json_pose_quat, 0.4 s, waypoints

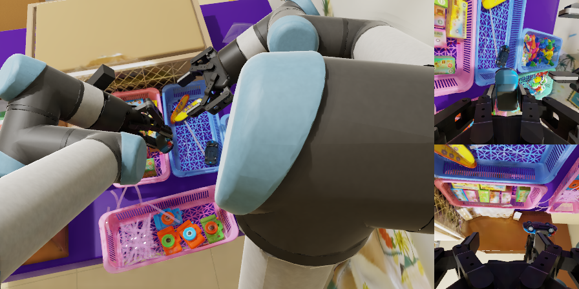R 518 9 184, -14 81 -58, -99 -17 0, 77. L 441 74 158, 5 -66 -75, 18 -73 65, 30. Camera -2 -3 806, 54 -5 -84, -10 -99 0
{"right": {"position": [0.518, 0.009, 0.184], "rotation": [0.298, -0.679, 0.572, 0.351], "gripper": 0.077}, "left": {"position": [0.441, 0.074, 0.158], "rotation": [0.353, 0.931, 0.095, -0.008], "gripper": 0.030}}

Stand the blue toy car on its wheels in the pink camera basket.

{"right": {"gripper": 0.078}, "left": {"position": [0.308, 0.120, 0.094], "rotation": [0.084, 0.991, 0.099, -0.024], "gripper": 0.015}}
